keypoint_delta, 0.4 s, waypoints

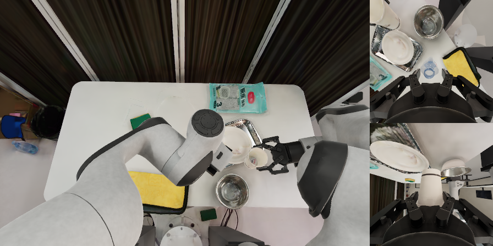R 279 755 174, -94 33 -9, 10 0 -99, 68. L 52 714 166, 1 100 0, -63 1 -77, 62. Camera 896, 1 92 39, 100 -1 0

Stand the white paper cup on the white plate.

R461497566502502502500502502 L501499505499501501501501500
